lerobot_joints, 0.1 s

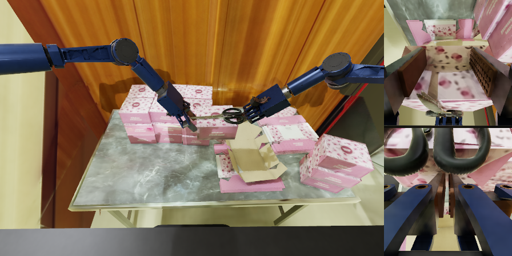R joints -10 24 -90 148 50 -80, 472 -176 271, 1 72 -70, 100 -1 1, 4. L joints -5 60 -72 53 -53 44, 467 -11 265, 0 -56 -83, 100 0 -1, 50. Torso joints 57. Base. Camera 19 0 720, 68 0 -73, -1 -100 0
{"right_j1.pos": -10.1, "right_j2.pos": 24.2, "right_j3.pos": -90.4, "right_j4.pos": 148.3, "right_j5.pos": 50.2, "right_j6.pos": -79.6, "right_grip.pos": 5, "left_j1.pos": -5.2, "left_j2.pos": 59.9, "left_j3.pos": -71.6, "left_j4.pos": 53.3, "left_j5.pos": -53.0, "left_j6.pos": 44.0, "left_grip.pos": 67, "t1.pos": 56.5, "forward.pos": 0.0, "left.pos": 0.0, "turn_left.pos": 0.0}

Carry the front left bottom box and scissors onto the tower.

{"right_j1.pos": -10.1, "right_j2.pos": 24.2, "right_j3.pos": -90.4, "right_j4.pos": 148.3, "right_j5.pos": 50.2, "right_j6.pos": -79.6, "right_grip.pos": 5, "left_j1.pos": -5.2, "left_j2.pos": 59.9, "left_j3.pos": -71.6, "left_j4.pos": 53.3, "left_j5.pos": -53.0, "left_j6.pos": 44.0, "left_grip.pos": 67, "t1.pos": 56.5, "forward.pos": 1.7, "left.pos": -9.7, "turn_left.pos": -0.7}
